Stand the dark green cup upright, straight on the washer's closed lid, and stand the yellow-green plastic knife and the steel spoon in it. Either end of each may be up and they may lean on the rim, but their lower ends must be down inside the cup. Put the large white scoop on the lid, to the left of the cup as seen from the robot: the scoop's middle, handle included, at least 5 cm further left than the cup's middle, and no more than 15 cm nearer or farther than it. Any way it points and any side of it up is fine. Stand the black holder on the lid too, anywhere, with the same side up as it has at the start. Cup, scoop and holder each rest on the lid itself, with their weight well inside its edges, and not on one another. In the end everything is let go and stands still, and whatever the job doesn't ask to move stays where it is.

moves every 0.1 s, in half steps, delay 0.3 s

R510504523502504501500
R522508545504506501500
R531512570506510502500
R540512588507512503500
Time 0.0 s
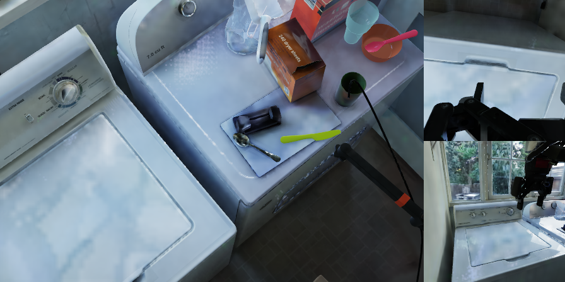C570 R453747236493599510431502428084e568677180

R545512596509514504500
R546512599509512504500
R547510597511510504500
R547510595511510504500
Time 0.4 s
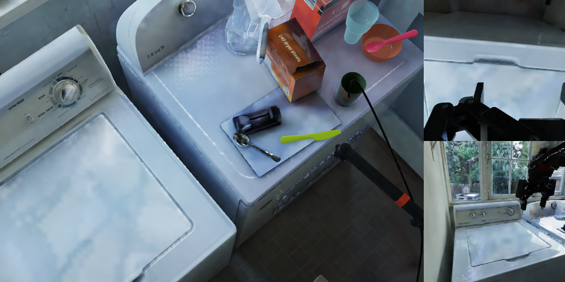C570 R456749244493599511427503432084e567677180

R547510595511510504500
R548510593511510504500
R548510593509510504500
R547512595509510504500
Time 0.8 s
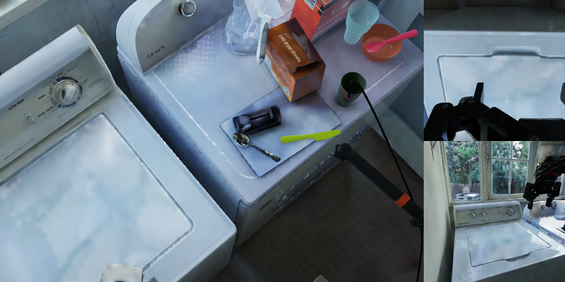C570 R462752257493599515422504438084e565677179

R547512595509510504500
R545514596509510504500
R544516598510510502500
R544516598508510501500
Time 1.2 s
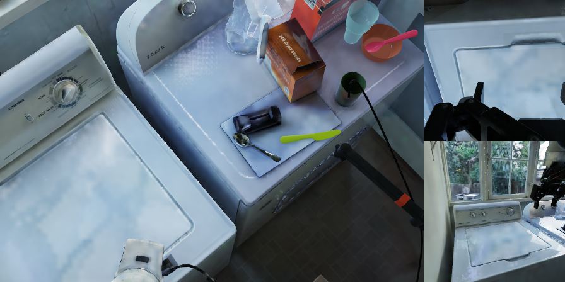C570 R468753270492598520418505443084e563676178

R544516598508510501460
R544516598508510501460
R544516598508510501463
R544516598508510501473
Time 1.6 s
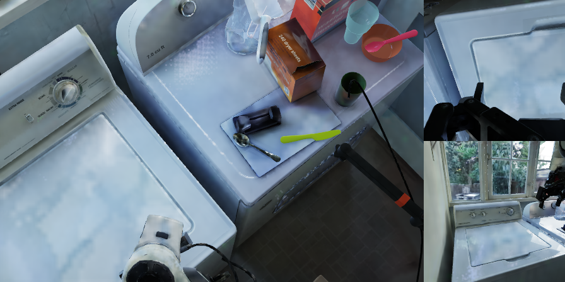C570 R475756284492597524413505450082e559675179

R543516600508508501482
R543516600508508501492
R543514602506510500500
R542512604507510498500
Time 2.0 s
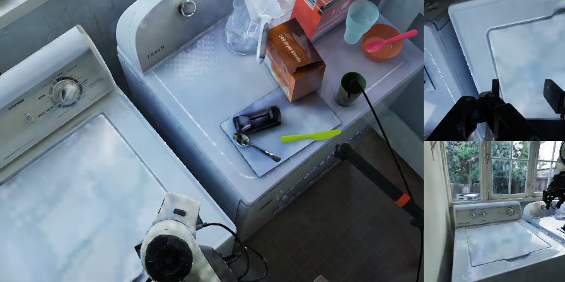C570 R480758295492596528410505456048e555672182

R541510605507510498500
R541510605507510498500
R541510605508510501500
R543512606508510501500
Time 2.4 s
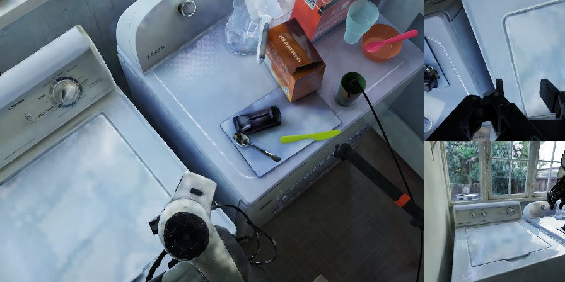C570 R487761307493595532408506462044e550670187

R543512606509510499500
R543512606507510498500
R542512608507510498500
R542512608507510498500
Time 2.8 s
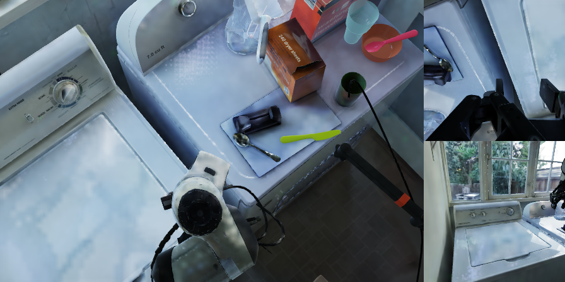C570 R492763320493593535405505469044e546667195

R544512611509512499500
R544514609509512499500
R544514609508512501500
R544514609508512501500
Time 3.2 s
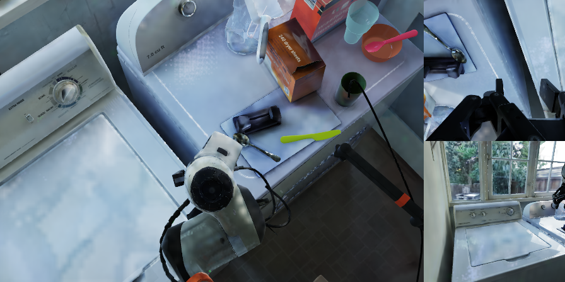C570 R498765333495592538403505474044e542666204

R544512609508514501500
R544512609508514501500
R542512608508514501500
R542512608508514501500
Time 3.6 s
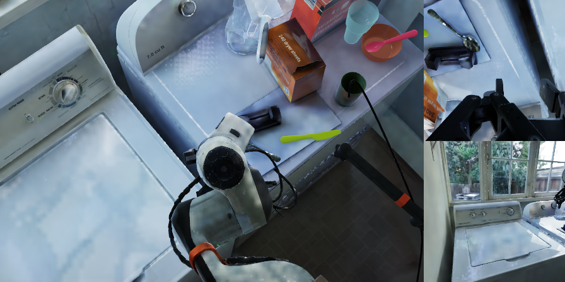C570 R504767345496591542402505481044e538666214

R542514608508514501500
R542514610508516501500
R542514610507516503500
R542514610507516503500
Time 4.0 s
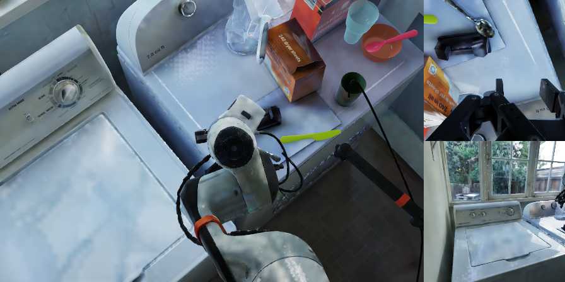C570 R511769358499589545401505487044e536667225

R542514610509516504500
R542514610509516504500
R542514610509516504500
R541514612509516504500
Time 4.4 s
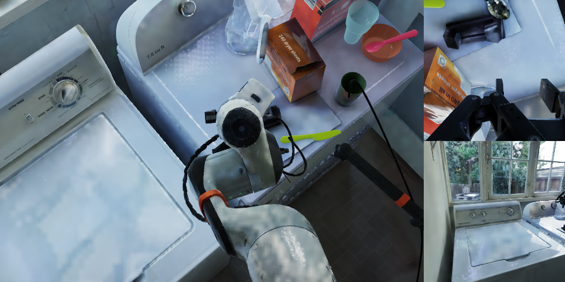C570 R517771371501588548400505494044e533670235

R541512612509516504500
R541512612509516504500
R543512613509516504500
R542512610509514504500
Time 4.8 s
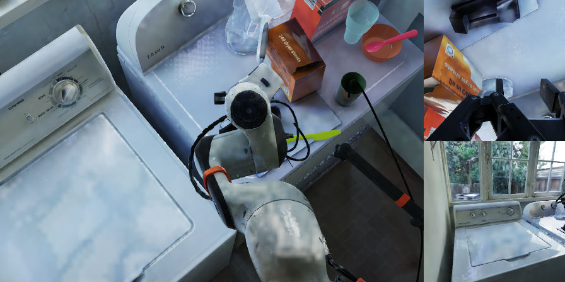C570 R523774384504586550400504501044e532674245

R531508587507510503500
R529508582507510503500
R526506574507510503500
R523502569507510503500
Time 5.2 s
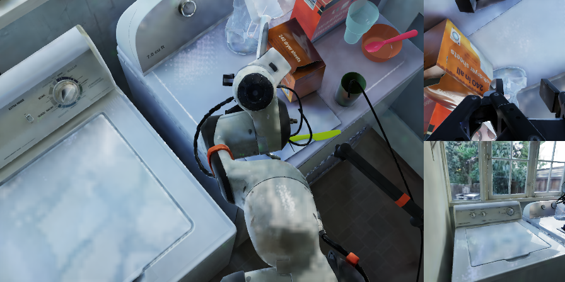C570 R528776396506585552400503507044e530680255

R520502561506508502500
R520500555506508502500
R518500548506506502500
R516500542504506501500
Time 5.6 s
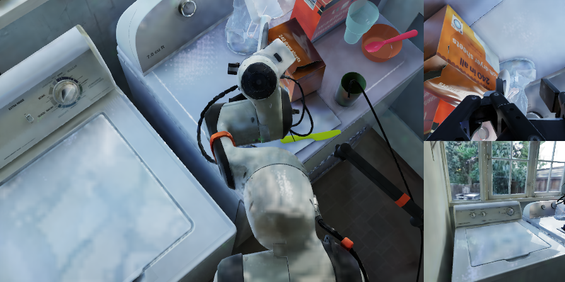C570 R531778404508584554401502511044e530684261

R516500538504506501500
R514498537503506503500
R514498535503506503500
R515498534503506503500
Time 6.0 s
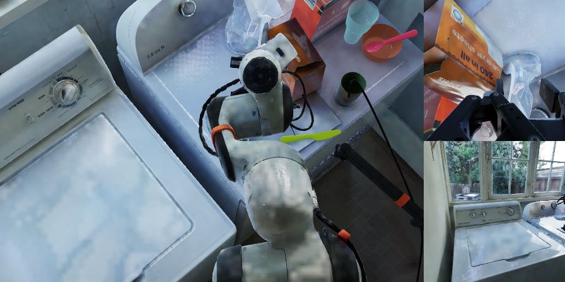C570 R533778409508583555401501513044e530687264

R513498528
R509498523
R506498517
R505496515
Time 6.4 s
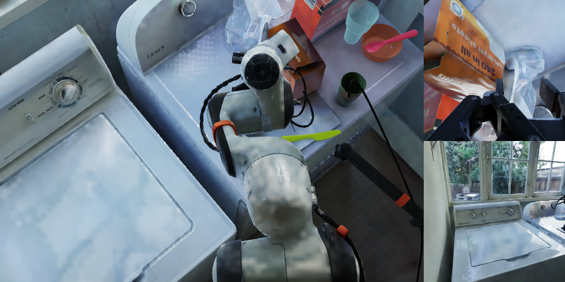C570 R534779412509582556401500515044e530689266

R506496513
R505496510
R504500506
hold
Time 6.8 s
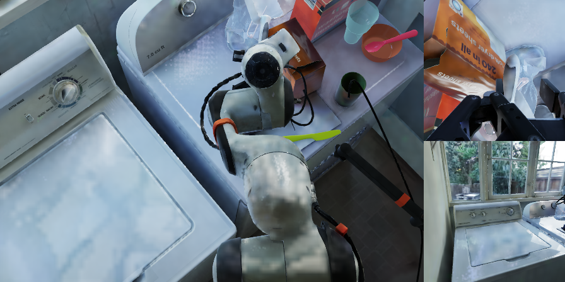C570 R535778413509582557401500516044e530690267

hold
hold
hold
hold
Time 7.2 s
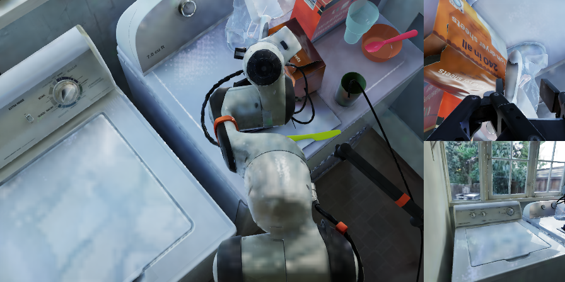C570 R536778414509582557401500517044e530691268

R499518513
R501536526500498500500
R504552540
R506560547
R506552545
R505544544503494499500
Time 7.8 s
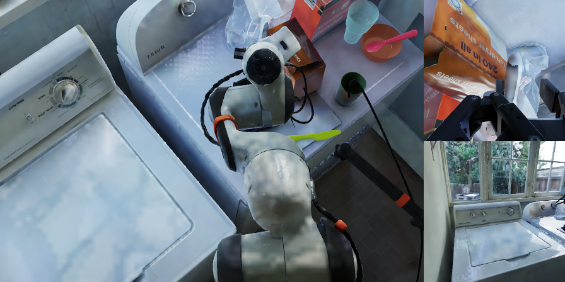C570 R536781415509582556401499517044e530692269

R502532539503494497500
R502524535503494497500
R501516530503494497500
R499514525503494497500
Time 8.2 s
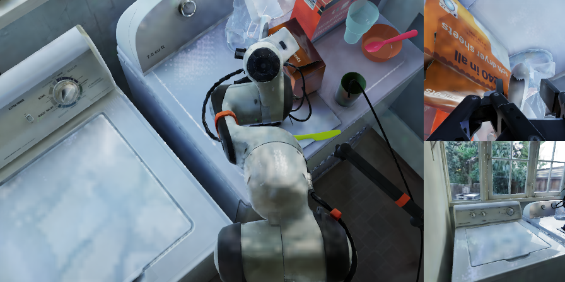C570 R537789420509583555402499518044e531699275

R500512522503494497500
R501514520503494499500
R501514520503494499500
R500512517503494499500
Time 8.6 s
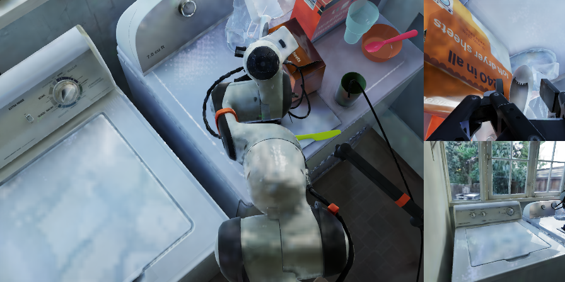C570 R537792423509583555402499517044e531703278

R501506515501494496500
R498502510501494496500
R497498507501494496500
R498498506501494496500
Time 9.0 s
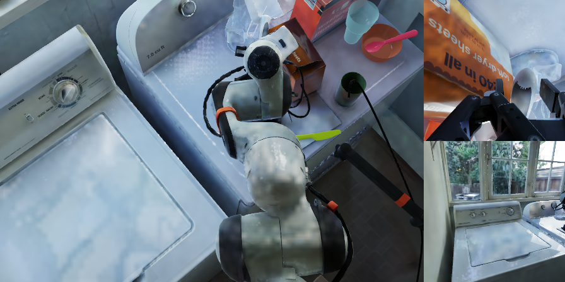C570 R537795425509583555402499518044e531705279

R499498504501494496500
R499500504501494498500
hold
hold
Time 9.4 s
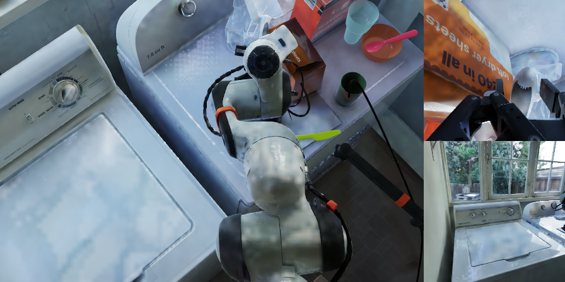C570 R537795426509582556401499517044e531706280

hold
hold
hold
hold
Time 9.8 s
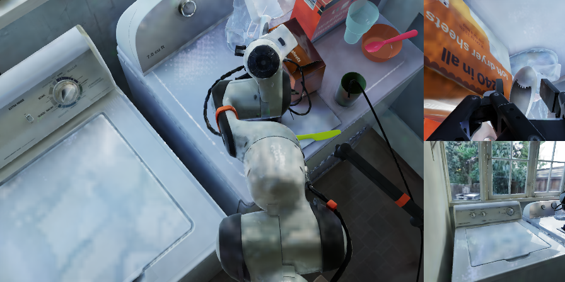C570 R537795426508582556401500515044e531706280

R500498500502500501460
R500498500502500501460
R500500500500500500460
R501500498500500500468
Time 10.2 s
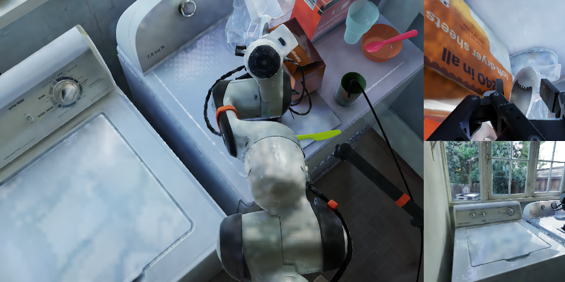C570 R537795426508582556401500515043e532706280

R499500497500500500475
R499500497500500500475
R499500497500500500475
hold
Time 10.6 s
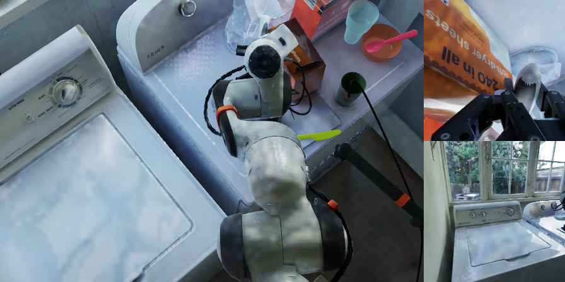C570 R537795426508582556401500515025e532706280

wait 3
R500478496
R499456491
R499434487
R498414482
R498406476
R497406469
R498410465494500498490
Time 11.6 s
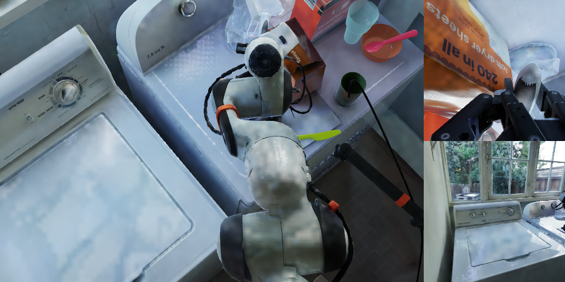C570 R537791427508581558401499514025e532705279

R497414463494500498490
R498440465494502498490
R501462468494502498490
R504482472493502497490
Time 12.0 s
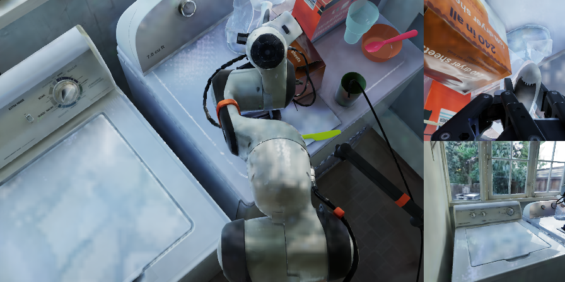C570 R537778427507581559401499514025e532700276

R507494475493502497490
R508494479494502498490
R507492481494502498490
R506488483
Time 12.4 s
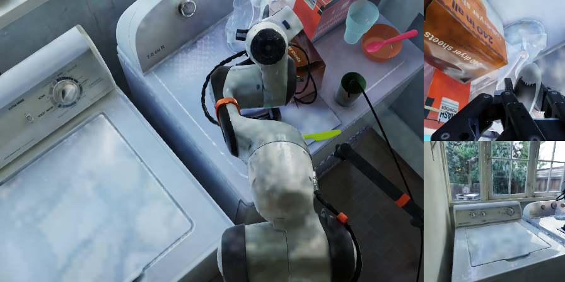C570 R536773425507581559401498514025e532696273

R505488487
R504492491
R501498496
hold
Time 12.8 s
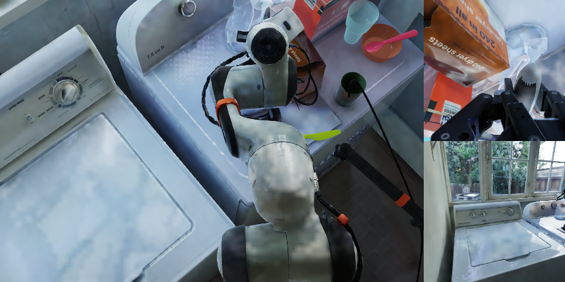C570 R536772423508582557401499515025e532695272

R501506503
R500504504
R500502504
R500500506
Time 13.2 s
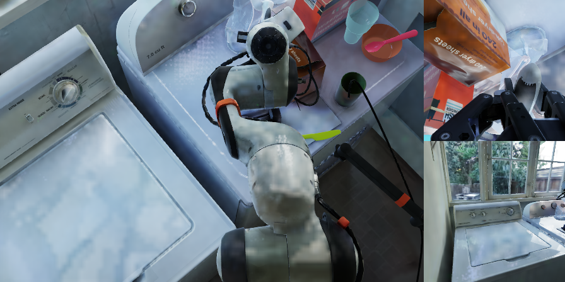C570 R537772422508582556401500514025e532694271

R500500506
R500500506
R500500506
R500500506
R500500506
R500500506
R500500506
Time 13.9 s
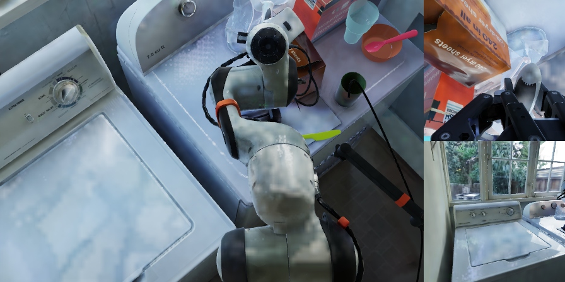C570 R537772422508583556401500515025e532694271

R500500506
R500500506
R500500506
R500500506
R500502504
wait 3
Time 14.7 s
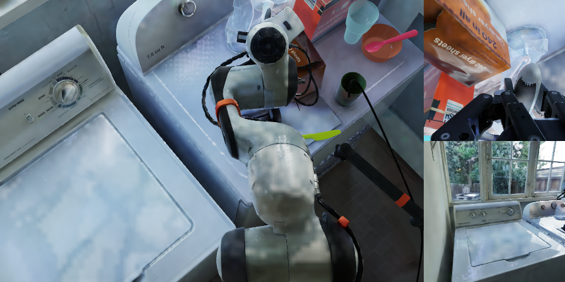C570 R537772422508582556401500515025e532694272

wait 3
R487486482501498498490
R473474464501496496490
R458462441500492494490
R446454417501490492490
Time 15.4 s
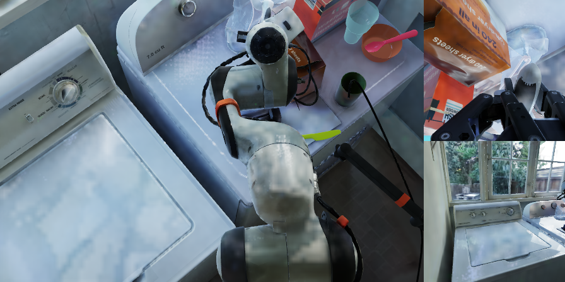C570 R537772423508582556401500515025e531695272

R443452401498490493490
R443454391498492493490
R445458385498492493490
R448464384498492493490
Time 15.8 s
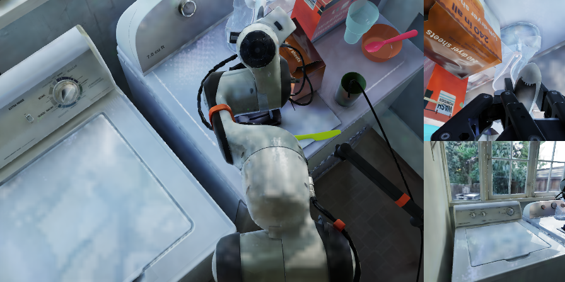C570 R531768420509580559401504511025e530691268

R447470381498490495490
R447474381498490495490
R448476382498490495490
R448478382498490495490
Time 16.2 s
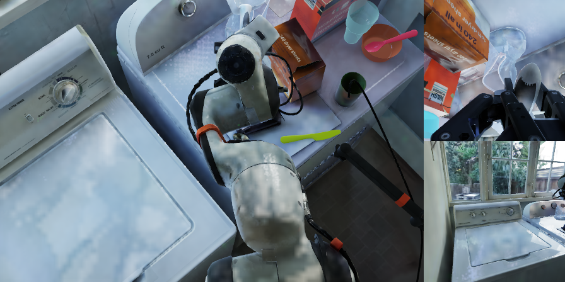C570 R522761410511579560401508507025e527683259

R447482381498490495490
R447484381500490496490
R447488381498490495490
R448490382498490495490
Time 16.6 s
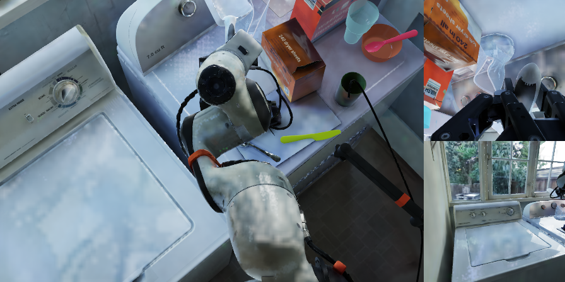C570 R513757399511578561401513502025e526677249

R450494383498490495490
R450496383498492493490
R453500382497492492490
R453502382497492492490
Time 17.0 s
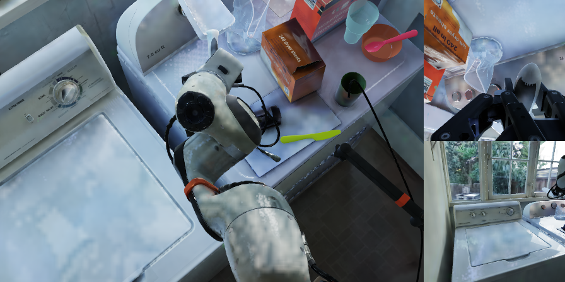C570 R504755387511577563401517497025e528672240

R452502384497492492490
R452500384497492492490
R452500384497492490490
R452500384497492490490
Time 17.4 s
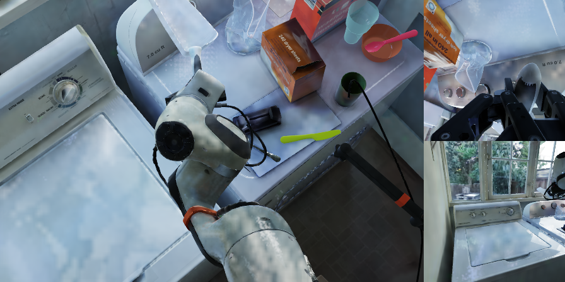C570 R494755374511575565402521492025e530669232

R454500384497492490490
R455500387497492490490
R457498387500492489490
R458498390500492489490
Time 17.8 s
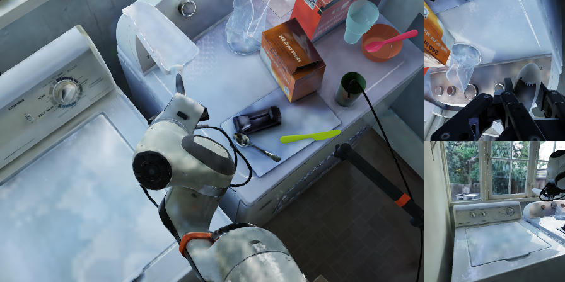C570 R485755363510575566404524488025e532667226

R458498390500492489490
R460500391500492489490
R462500391501494487490
R461500393501494487490
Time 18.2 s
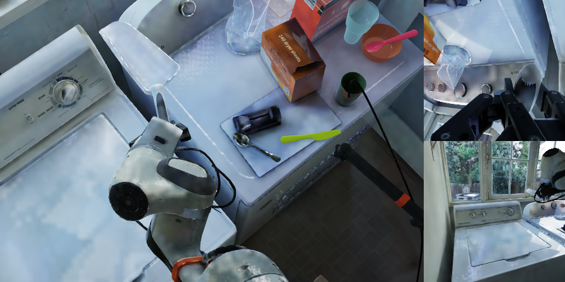C570 R475755350510574567405528483025e534666219

R463498394501492487490
R462498396501492487490
R466502397503492486490
R467504400503492486490
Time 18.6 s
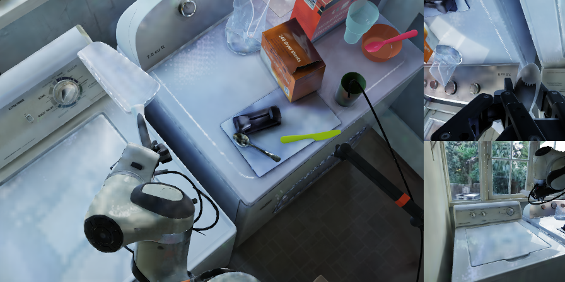C570 R465755338510573567407531479025e535666215

R467512400503492486490
R468516403503492486490
R472524406503492486490
R472530410503492486490
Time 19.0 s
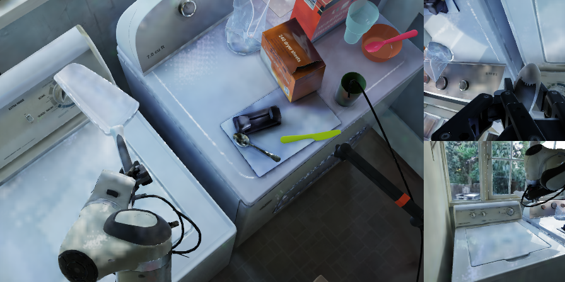C570 R457755327509572569410535475025e536666212

R475540414504492484490
R475546418504492484490
R475558424504492484490
R475566431504492484490
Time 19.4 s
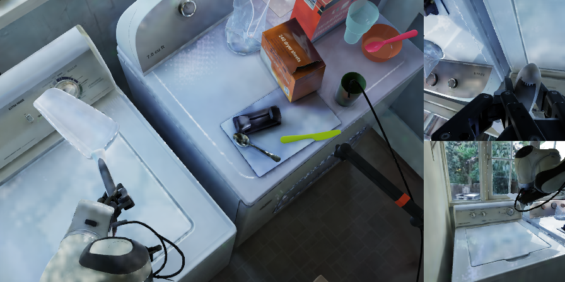C570 R449758315509571570413539471025e535666210

R478574438504492484490
R481578442504492484490
R484582447504492484490
R485582449504492484490
